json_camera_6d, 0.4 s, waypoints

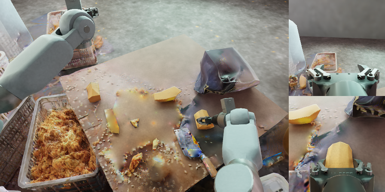R 307 121 997, -16 10 98, 98 -9 17, 75. L -263 -353 802, -23 -52 82, 97 -18 16, 93. Camera 866, 0 -65 -76
{"right": {"position": [0.307, 0.121, 0.997], "rotation": [-0.104, -0.991, 0.087, 0.981, -0.087, 0.173], "gripper": 0.075}, "left": {"position": [-0.263, -0.353, 0.802], "rotation": [-0.066, -0.834, -0.548, 0.971, -0.181, 0.159], "gripper": 0.093}}

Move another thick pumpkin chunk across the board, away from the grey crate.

{"right": {"position": [0.308, 0.124, 0.999], "rotation": [-0.105, -0.990, 0.094, 0.982, -0.089, 0.165], "gripper": 0.096}, "left": {"position": [-0.262, -0.353, 0.802], "rotation": [-0.067, -0.832, -0.551, 0.971, -0.182, 0.157], "gripper": 0.094}}
